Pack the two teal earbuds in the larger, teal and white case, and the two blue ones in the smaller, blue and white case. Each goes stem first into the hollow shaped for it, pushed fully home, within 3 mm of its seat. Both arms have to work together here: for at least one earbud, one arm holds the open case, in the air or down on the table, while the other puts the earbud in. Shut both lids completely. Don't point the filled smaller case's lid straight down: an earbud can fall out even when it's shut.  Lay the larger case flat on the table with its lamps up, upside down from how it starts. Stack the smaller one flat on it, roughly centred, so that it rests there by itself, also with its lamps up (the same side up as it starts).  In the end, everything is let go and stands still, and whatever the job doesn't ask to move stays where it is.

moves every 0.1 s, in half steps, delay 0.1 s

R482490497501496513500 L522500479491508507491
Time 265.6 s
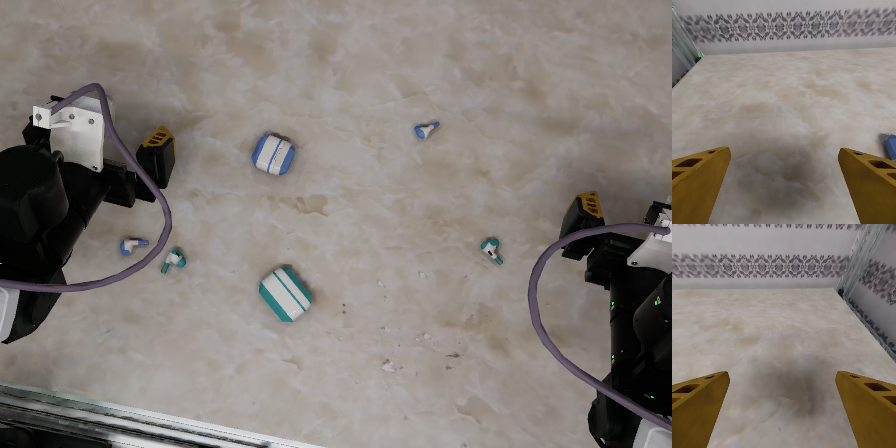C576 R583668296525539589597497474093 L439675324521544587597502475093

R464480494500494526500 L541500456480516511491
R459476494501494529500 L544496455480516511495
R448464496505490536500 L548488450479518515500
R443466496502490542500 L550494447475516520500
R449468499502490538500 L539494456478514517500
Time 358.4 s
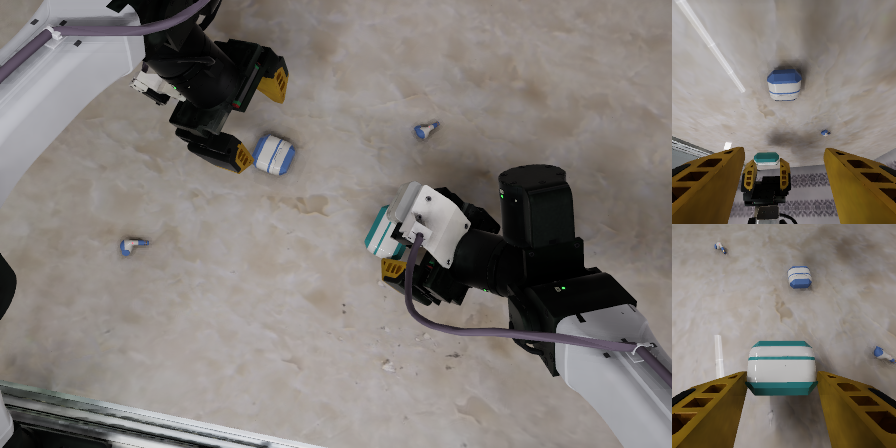C576 R519678289436569535546498589059 L481667317541590486541495591067

R499534502491496490490 L464568520495494522500
R497530501494496493490 L472554510495494517500
R496530500497496497490 L477542504495496513500
R496532499 L480534501494496510500
R496530500 L482534497492496510500
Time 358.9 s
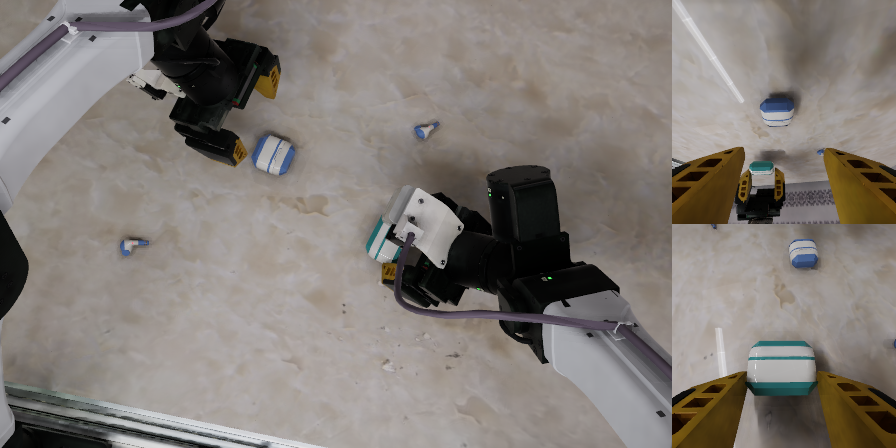C576 R519684289439573532546500589059 L478673321535593489540495592067

R496528500 L481534494490496509500
R494530498 L481534494490496509500
R496532494 L481532494490496509500
R497534492 L486526492493498508500
R497528492 L490514492493500506500
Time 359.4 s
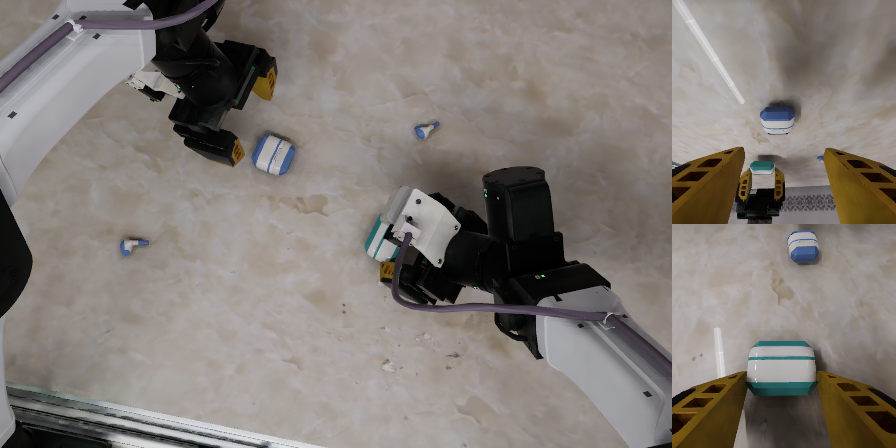C576 R519687290439572532545499589059 L477676322533594488538498592067

R496520494 L496506490
R497516492 L497504490
R497516492 L497502490
R497516492 L497500490
R497516490 L499498493
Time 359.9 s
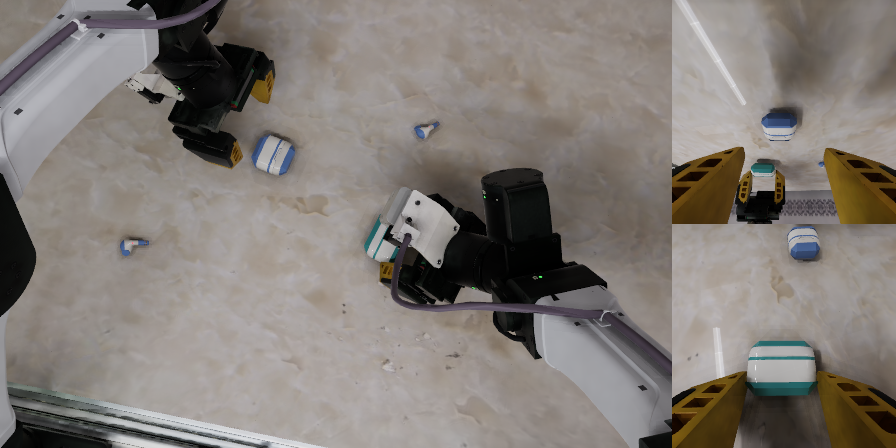C576 R519688290439572532545499589059 L476677322532594487538500592067

R497516490 L500498496
R499510493 L501498498
R499506497
R499504497 L502496501
R500504496 L503496503
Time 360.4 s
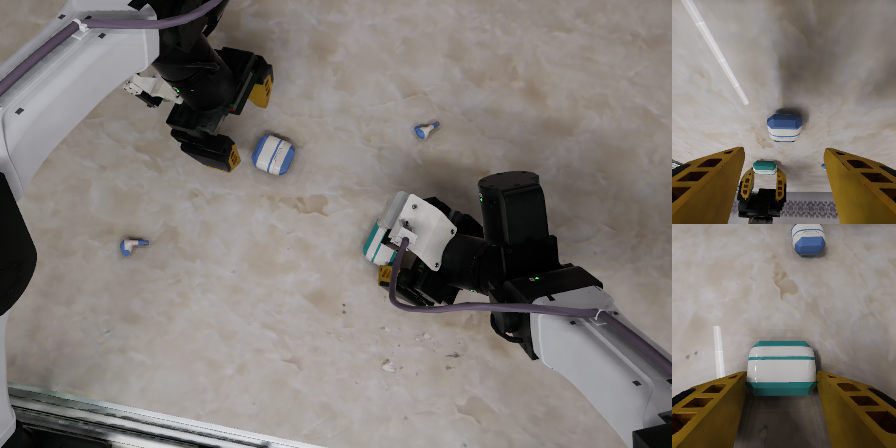C576 R518689289439572532544498590059 L476678320531594485538502592067

R500504496 L503498503
R501504496 L503498503
R501504496
R501504496
R501504496
R501504496
R501504496
R501504496496500499530
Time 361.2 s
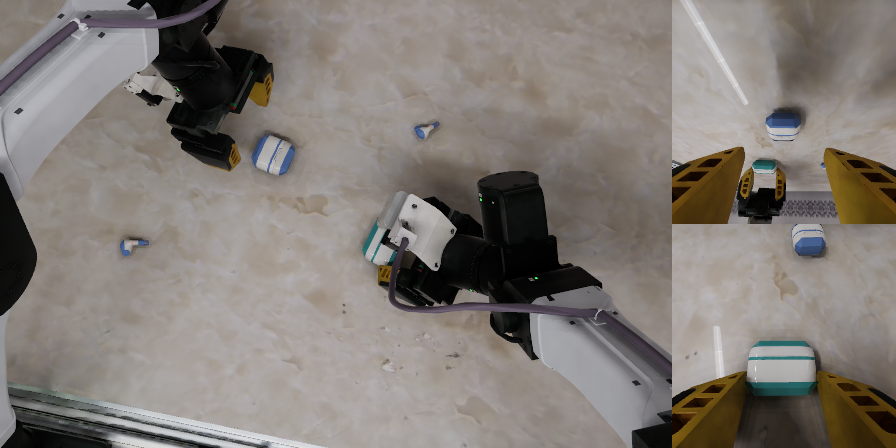C576 R518689289439572532544498590059 L476677321531594486538501592067

R501504496496500499530
R501504496496500499525
hold
R500494500
R499494502
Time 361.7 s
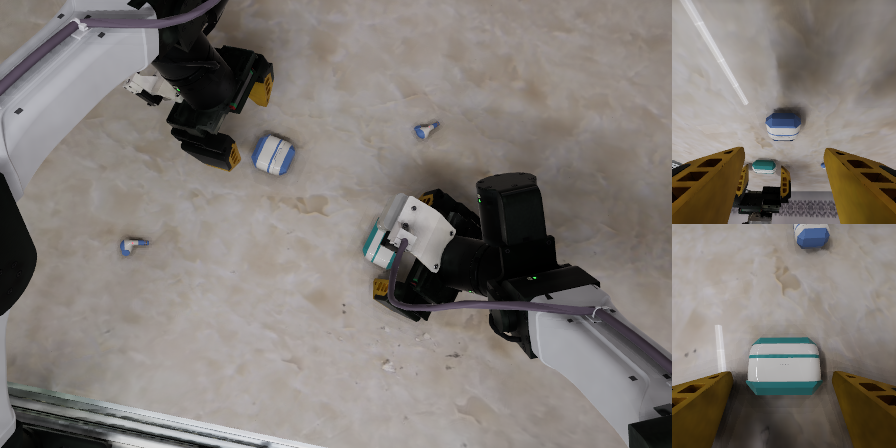C576 R519691288439573530544500590087 L476677321531594486538501592067

R499492502
R499494502
R504464500 L509518495
R512434496 L515534489501498498500
R512432498 L513536490
R515412506507502503500 L516544487
R519404506507502503500 L519544490
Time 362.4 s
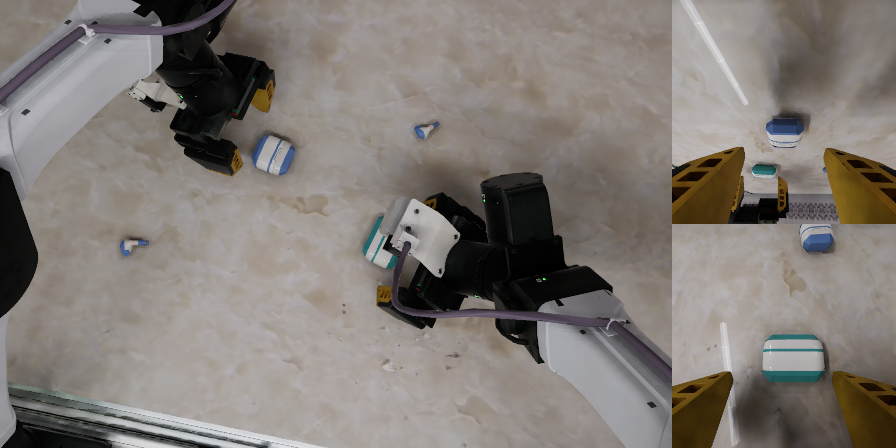C576 R519685286440575528543501590087 L476681320531594486538501592067

R520418504506502502500 L516540493
R532416500507502503500 L512538492
R544420492505500504500 L511534494
R551418486 L511530494
R536426491506498507500 L509528493
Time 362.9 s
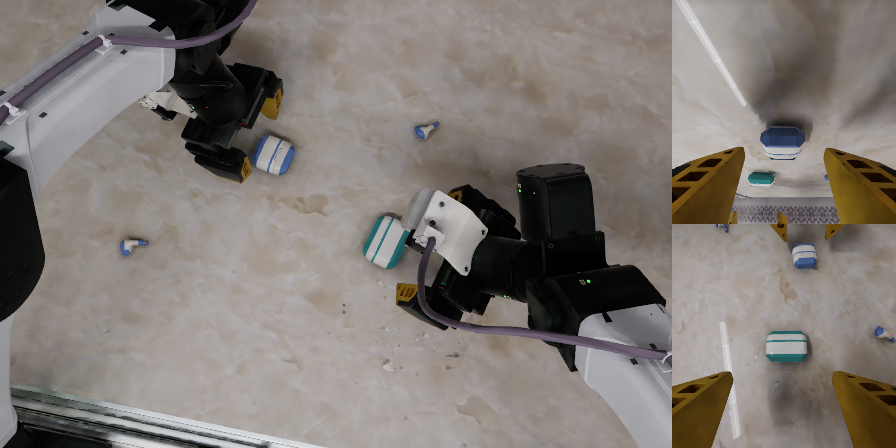C576 R525674285442576529545500589087 L478685320532594487538500593067

R524432488505496509500 L508526490
R520440487503494508500 L504526489
R523440490505496509500 L504524489
R520440493507496509500 L504524489
R513444494507496509500 L504522489
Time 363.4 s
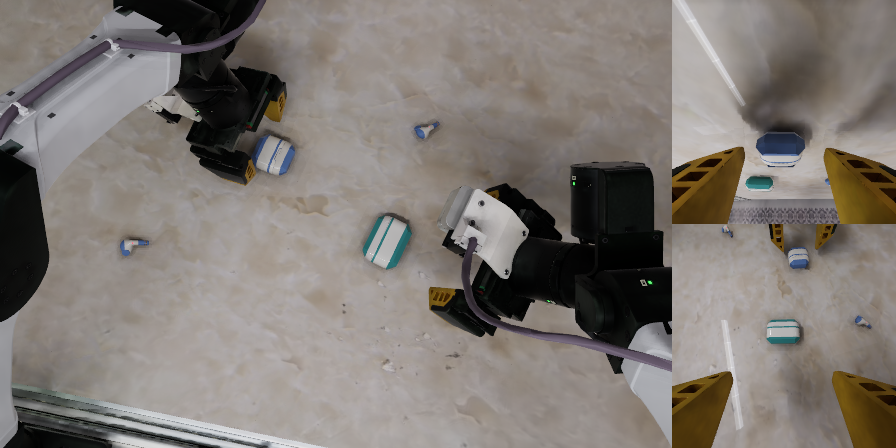C576 R532667283442576529545501589087 L479687320532594487538500593067

R508448497507496509500 L504520489
R507452499508498507500 L504520489
R509452499510498508500 L504520489
R510450502510498508500 L503520488
R509450504510500508500 L503520488
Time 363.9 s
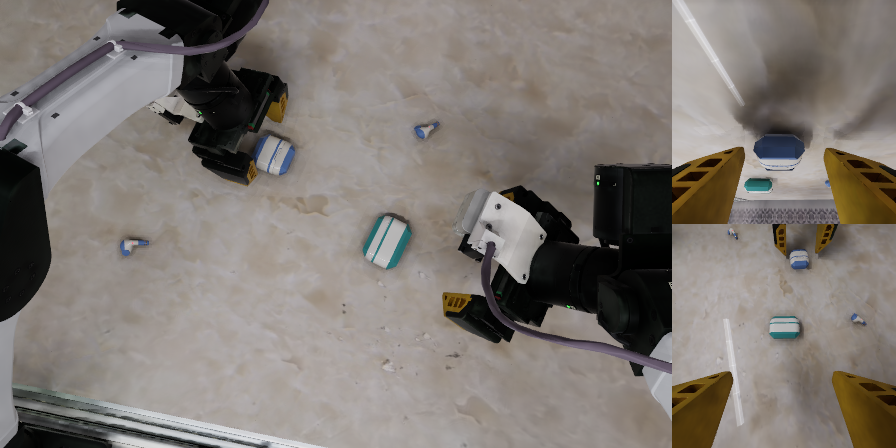C576 R535664281442576528544501590087 L479688320532594487538499593067

R504454506510500508500 L503518488
R500460504509498510500 L503518488
R500462506509498510500 L503516488
R499464508510500508500 L503518488
R498464510510500508500 L502512490
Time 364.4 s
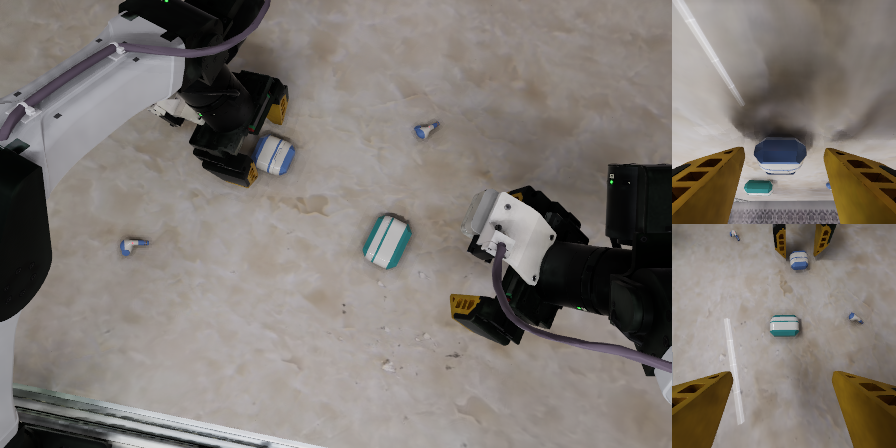C576 R536662280441576527544501590087 L479689319532594487538500593067

R498466510510500508500 L503506497
R499468508510500508500
R498478506507500505500
R497490501
hold
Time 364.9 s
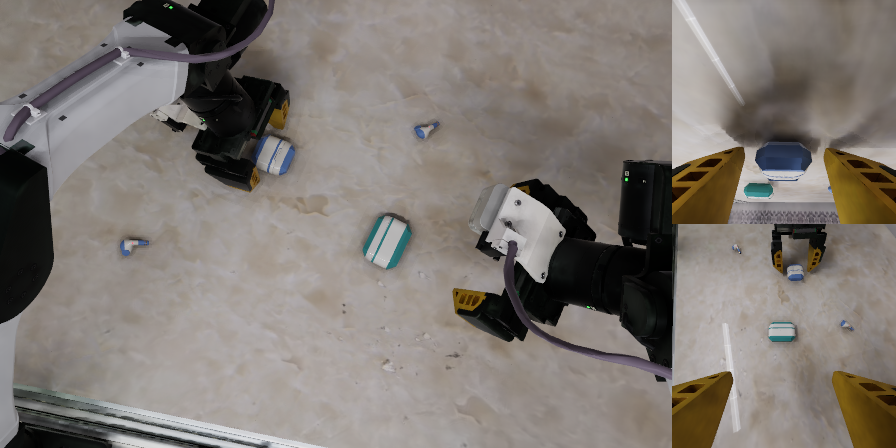C576 R536658281439573531544499590087 L480690319532594487537500593067

hold
hold
L499500497500500500460
L499500497500500500460
L499500497500500500460
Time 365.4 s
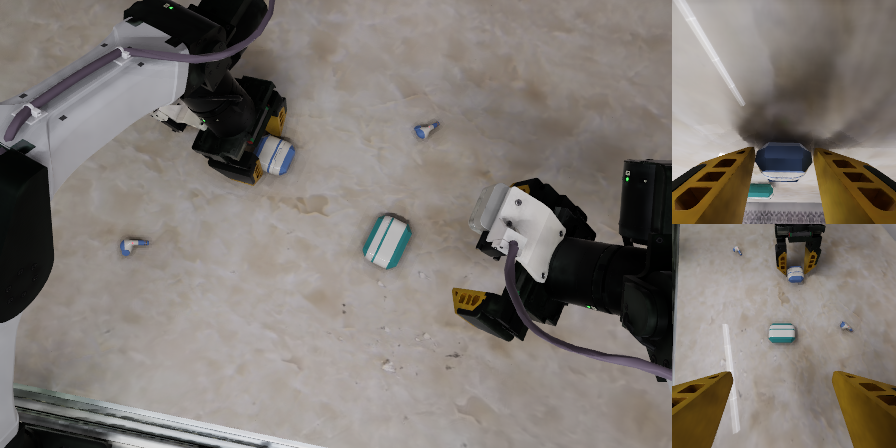C576 R536657281439573531544499590087 L480690319532594487537500593044

L501498498500500500460
L501498498500500500460
L499498497500500500460
L499470497502506501490
L500442496504510500490
L501438492508524501490
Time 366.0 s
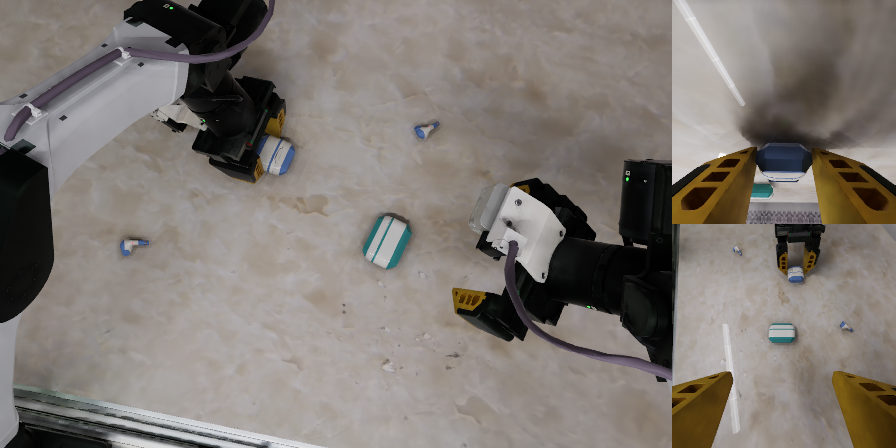C576 R536657281439573531544499590087 L480690319532594487537500593044

L503438488514540502490
L503440493521550502490
L502446494525556502490
L499448497527558502490
L499448502528560500490
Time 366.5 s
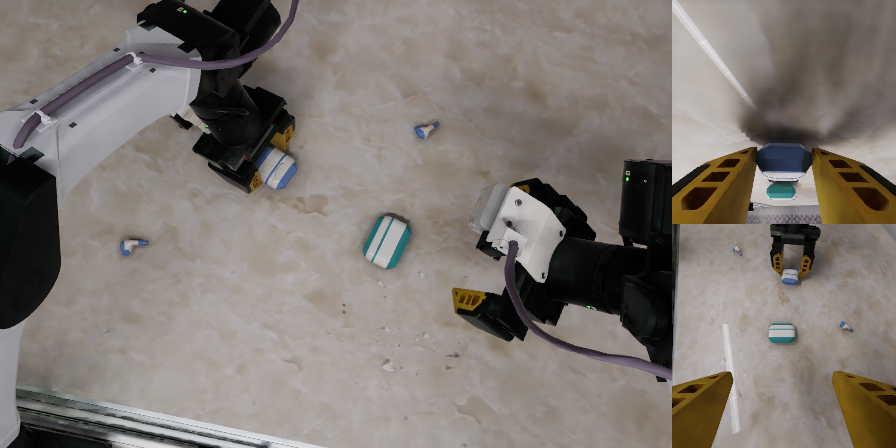C576 R536657281439573531544499590087 L481690314527595483557499582044

L497448501528560500490
L496448500528560500490
L496448499528562500490
L495452496525562502490
L492456493525562503490
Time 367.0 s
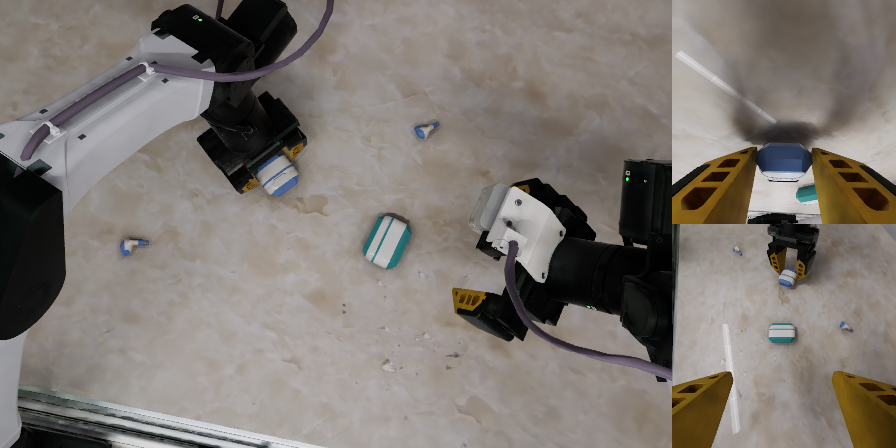C576 R536657281439573531544499590087 L482689313522597486581491558044

L490460492522562505490
L490460492522562505490
L491458494522562505490
L490458494522562505490
L490458494522562505490
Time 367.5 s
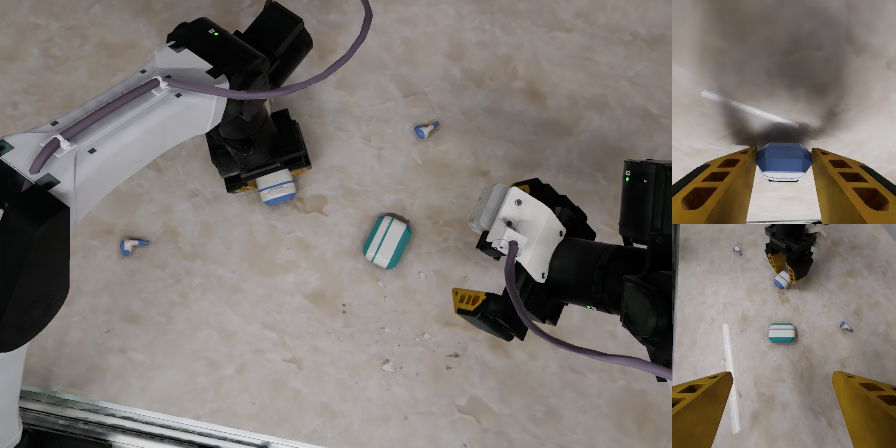C576 R536657281439573531544499590087 L482689310515598488596489525044

L489458496520562504490
L493460497520564504490
L492460499519564506490
L493460497519564506490
L491462496519564506490
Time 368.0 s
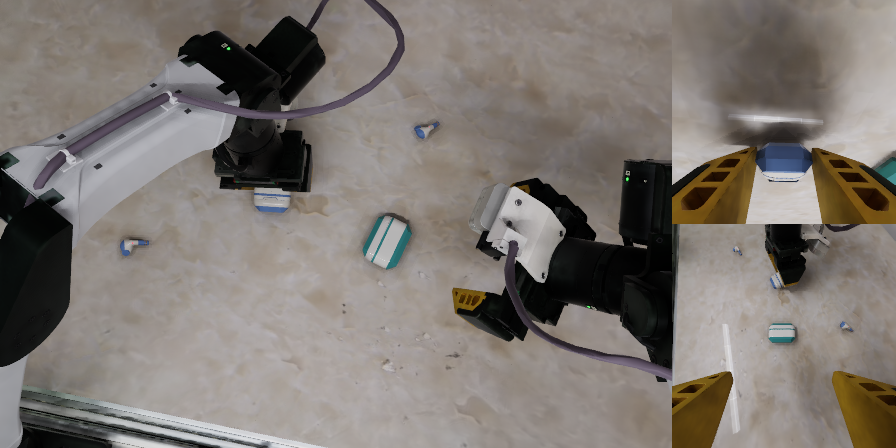C576 R536657281439573531544499590087 L482689308509599490599490489044

L489462496517564507490
L490462498517562507490
L491462501517562507490
L489464500516564509490
L489462500516564509490
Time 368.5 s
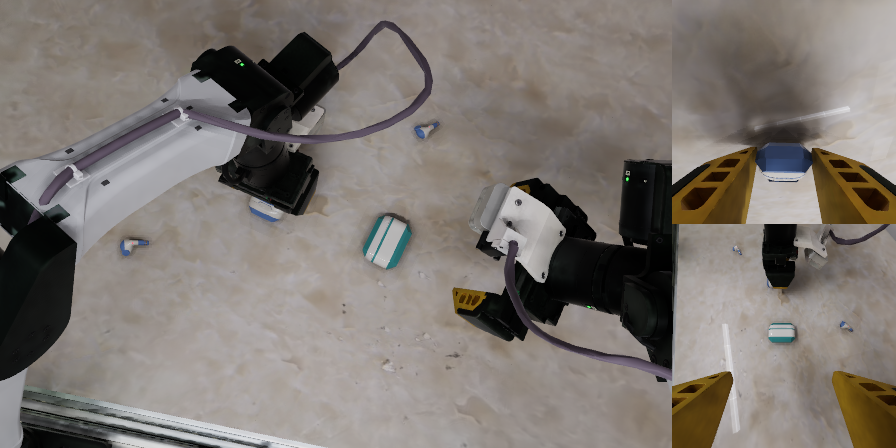C576 R536657281439573531544499590087 L482689305502600494587495452044

L490464498516564509490
L488464497516564509490
L489462500514562508490
L494462504514562508490
L495462507514562508490
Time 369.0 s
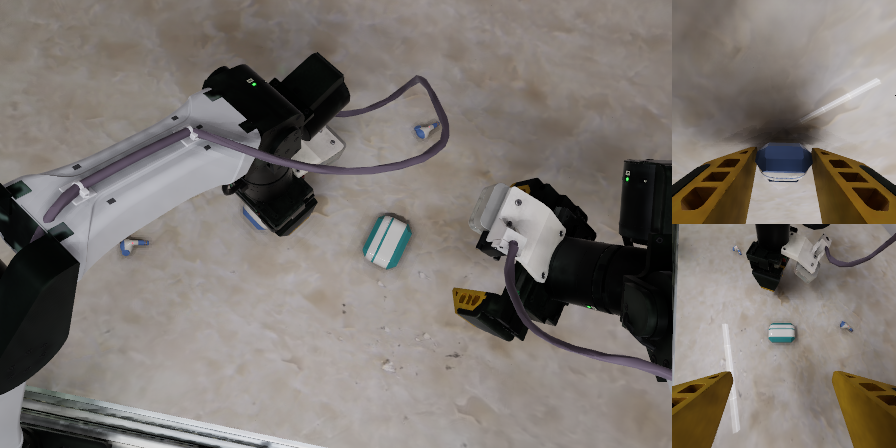C576 R536657281439573531544499590087 L481689302496600497568500426044

L494460504514564508490
L494460504513564510490
L496460505513564510490
L495458507513562510490
L495458507511562509490
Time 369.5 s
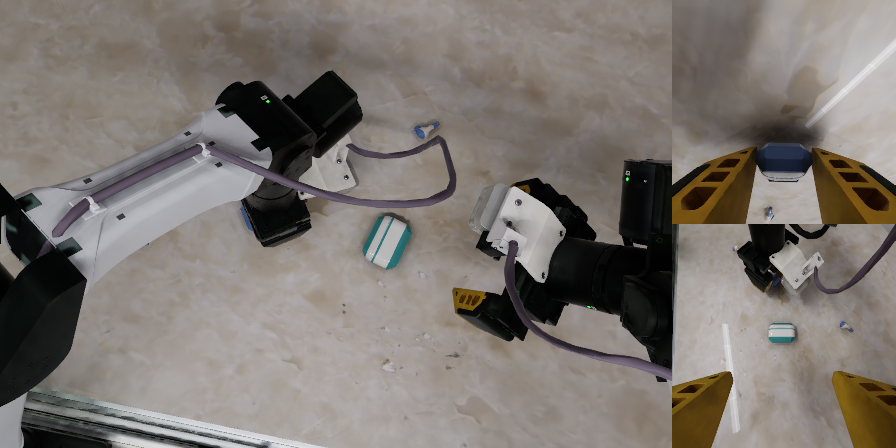C576 R536657281439573531544499590087 L481689300490599502537505407044

L495456507511562509490
L497456507511562509490
L498454506511564509490
L500454506511564509490
L501454509511562509490
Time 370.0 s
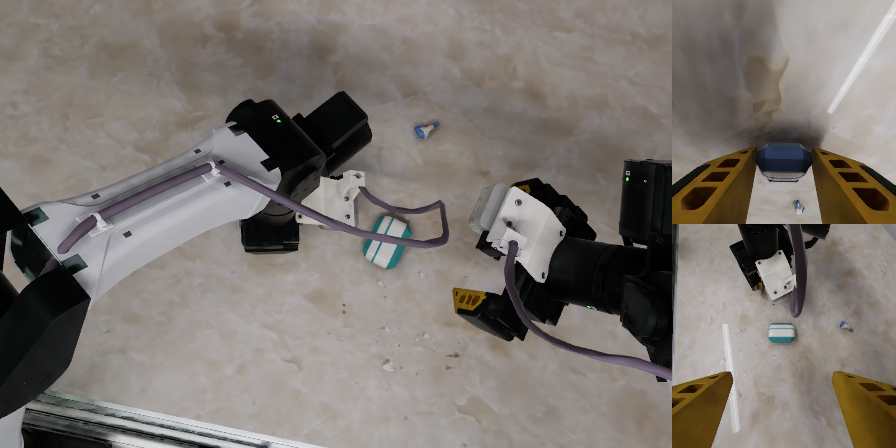C576 R536657281439573531544499590087 L480689298484599506502506400044

L502454512511562509490
L502454512511562509490
L502454512511562511490
L502454512509562510490
L504454512509562510490
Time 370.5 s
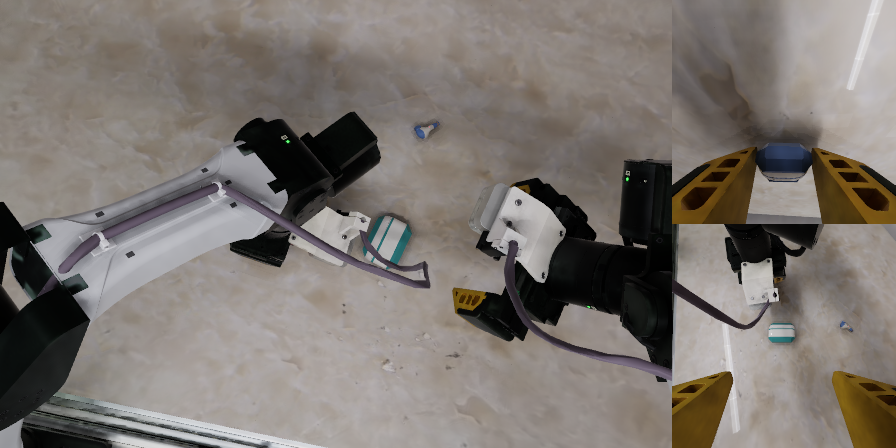C576 R536657281439573531544499590087 L480688296479597512463504407044

L502456512508562512490
L502454512508562512490
L502458512510562513490
L502460512508562512490
L503472514510548508490
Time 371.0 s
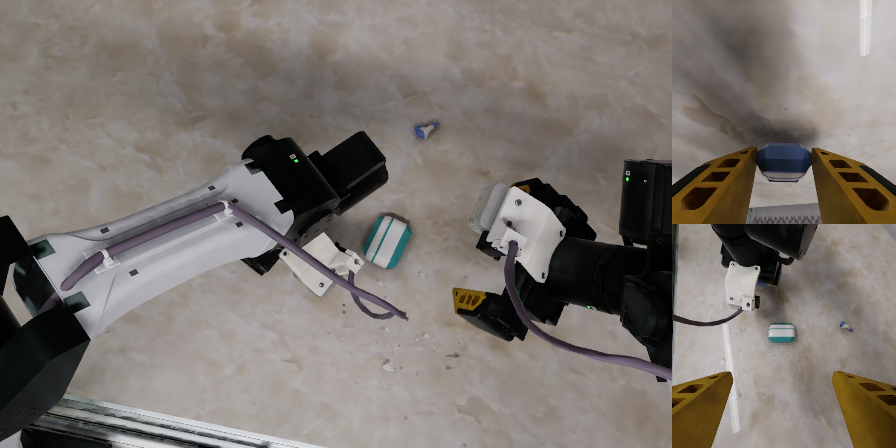C576 R536657281439573531544499590087 L479688295476595518436498423044

L506482517509536504490
L506486517511524500490
L508486518512518498490
L510482519512514498490
L510484519510510497490
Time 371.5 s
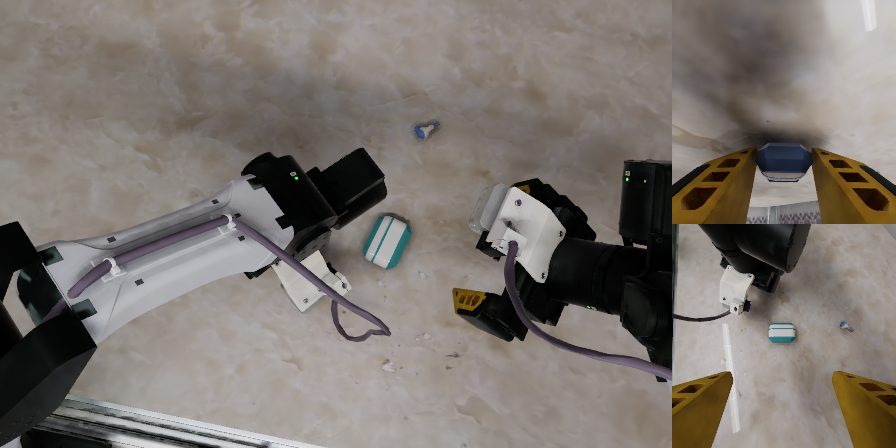C576 R536657281439573531544499590087 L478690294475594522424495435044

L510488517509508495490
L508494516509506495490
L508498516509506495490
L509498515507506494490
L509498515506504496490
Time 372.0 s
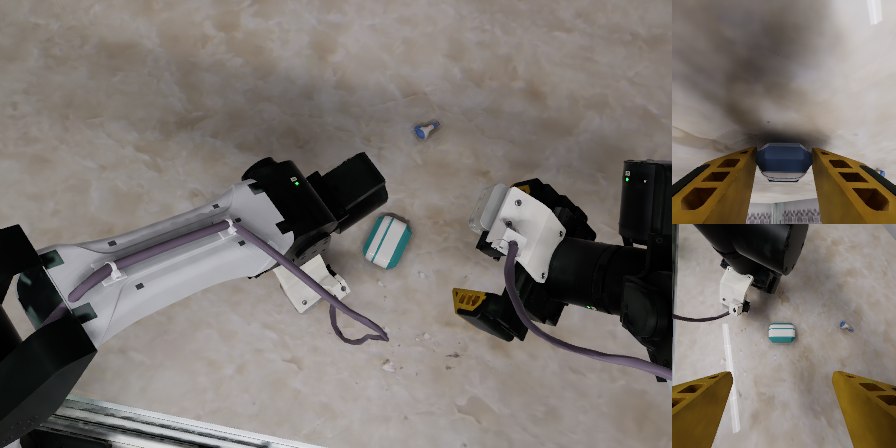C576 R536657281439573531544499590087 L478690295475594524422496437044

L507498514504504495490
L507498514504504495490
L507498514504504495490
L506498513503504497490
L506498513503504497490
L506498513503504497490
L506498511503504497490
L506498511504502495490
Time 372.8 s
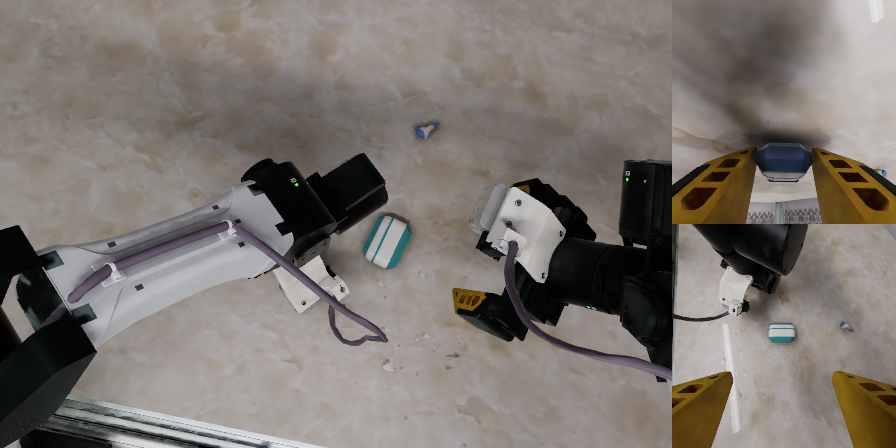C576 R536657281439573531544499590087 L478690295475594525422496438044

L507498509
L508498507
L508498507
L508498507
L507498509
L508498507
L508498507
L508498507
L507498509
R500500500499500502481 L508498507501502496526
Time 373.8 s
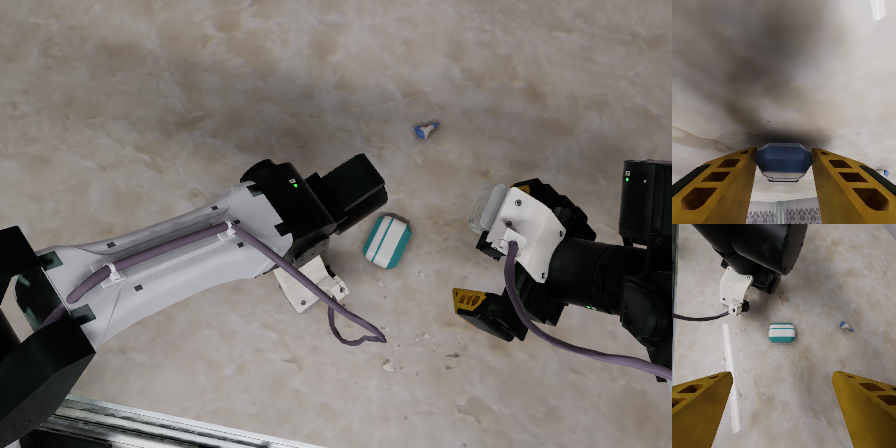C576 R536657281439573531544499590087 L479690295476594525421496438044

R500500500499500502481 L508498507501502496526
R500500500500500500490 L508498507501502496523
L501496503
L496496499
L494496498
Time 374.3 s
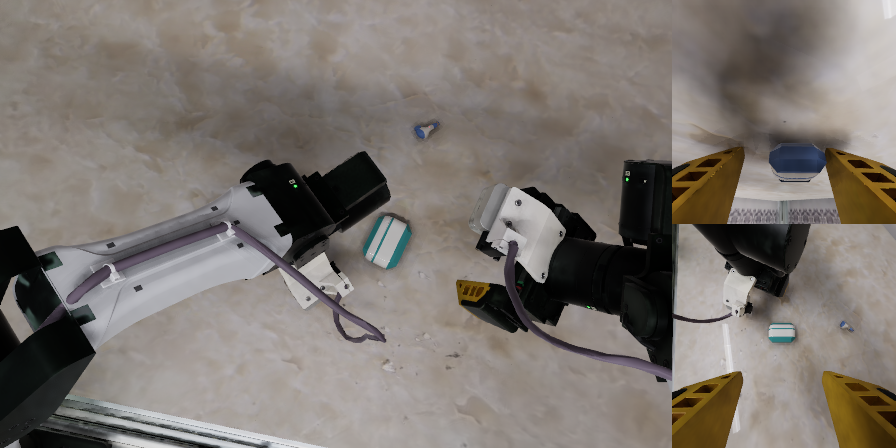C576 R536657281439573531544499590069 L481691297479594528420500439068

L499470491
L504442484
L499414480
L495390481
L494402483
L470410484
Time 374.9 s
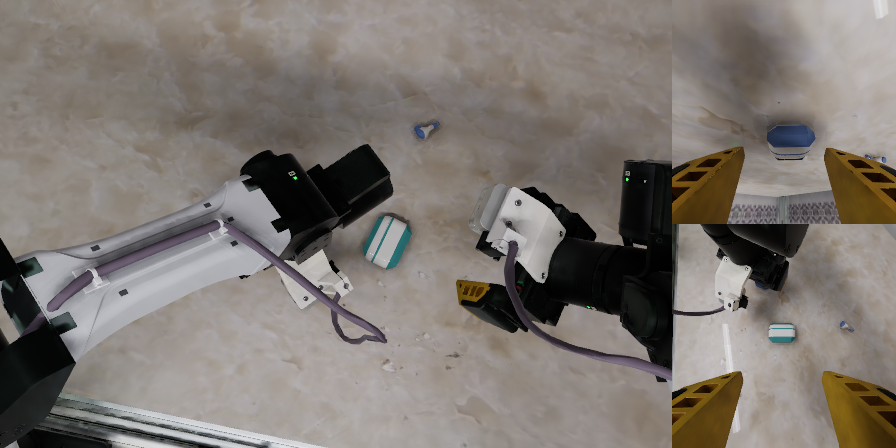C576 R536657281439573531544499590069 L480684296477594527420498440068

L445422486
L423426488
R472510506499506502500 L408430489
R444520512499512502500 L407434490
R423526521502518501500 L410440487
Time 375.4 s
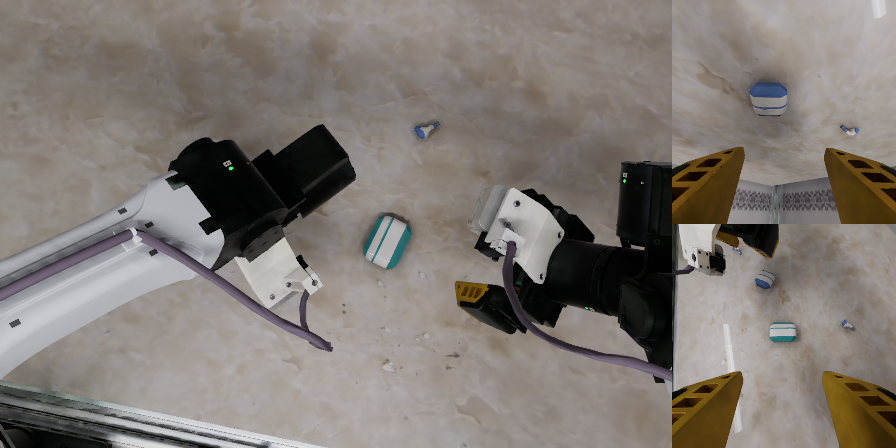C576 R534659280439573529545501589069 L471672295480594527421501438068

R440510532508520501500 L432452486
R446504547513526501500 L432452488
R442504554513530501500 L427452488
R426510554513532501500 L415446487
R439510549510526502500 L430452487
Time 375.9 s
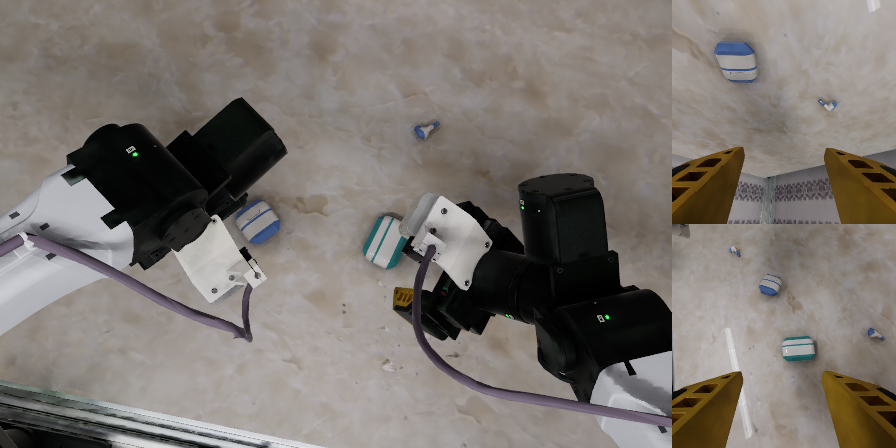C576 R520664280442575532551503586069 L458664295479594527421501438068

R444518553508530501500 L445464502
R442524554508532501500 L456476517496504505500
R426528554508532501500 L457480532496502505500
R437520548509526504500 L470480527
R440516553511530504500 L489480517
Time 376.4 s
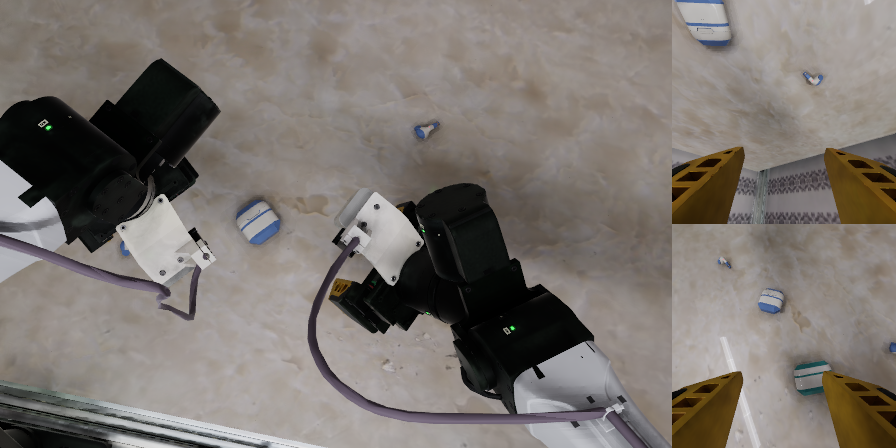C576 R506670282447576537559503580069 L447660299478594527422500437068

R432508561513532505500 L500484506
R417508561515532506500 L502488501
R425498558515526506500 L502488501
R436488563519528507500 L502488501
R445486562519526507500 L502488501
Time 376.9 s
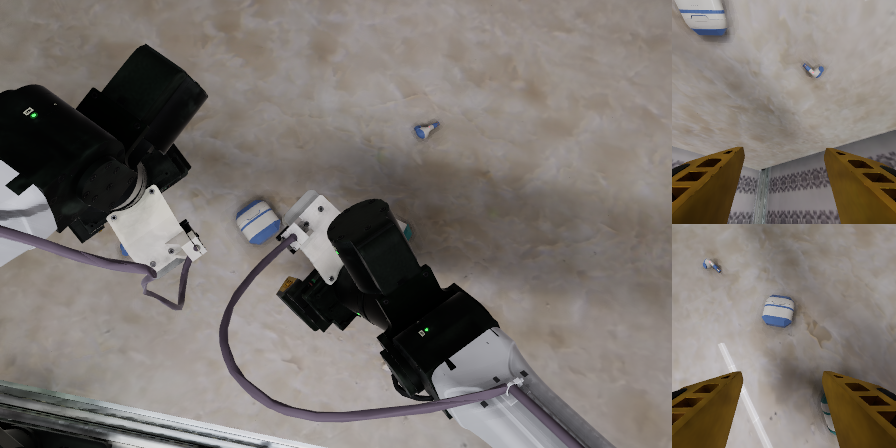C576 R494677284453578540568503573069 L446659301478594527421499439068

R446488558517524507500 L503490499
R449490551514520508500 L499494497
R456488549514518508500 L500498496
R460488546516516509500
R463488543514514508500
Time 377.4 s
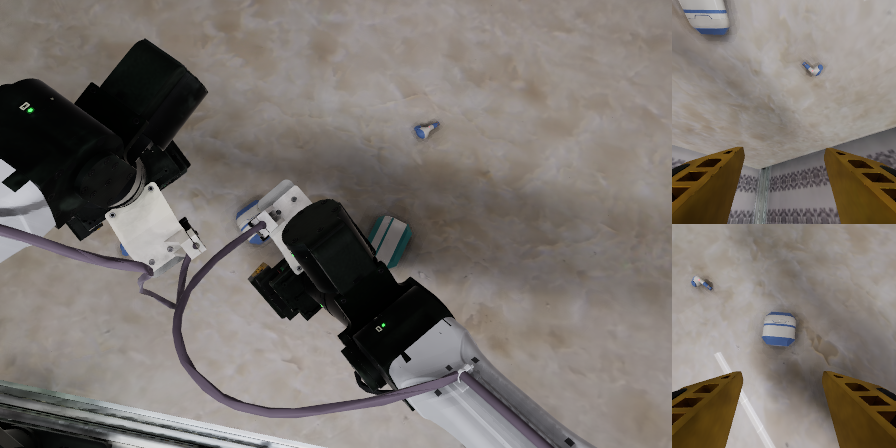C576 R488679287457578545574502567069 L446657301478594527421499439068

R462488541514514508500
R461486543514512508500
R462486541515512506500
R467486539515510506500
R472484536515510506500
